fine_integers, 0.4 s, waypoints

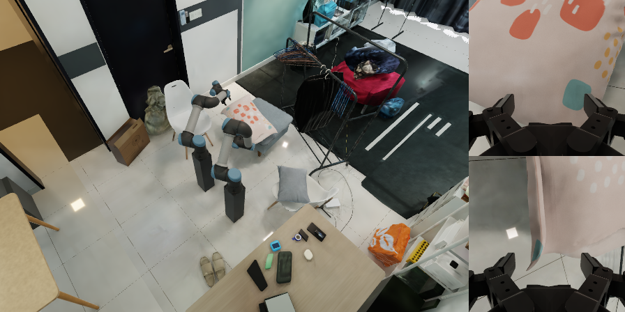R 510 128 513, 48 2 -88, 85 -26 46, 79. L 723 683 552, 25 -49 -84, -96 -25 -14, 85. Camera -817 -1176 2728, 39 45 -80, 75 -66 0
51040,12793,51327,22080,17094,5886,7942,72270,68326,55156,21791,-17639,7663,8471

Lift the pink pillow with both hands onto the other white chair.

52642,12716,49064,22082,17061,5902,7963,72272,68325,55172,21789,-17643,7663,8456
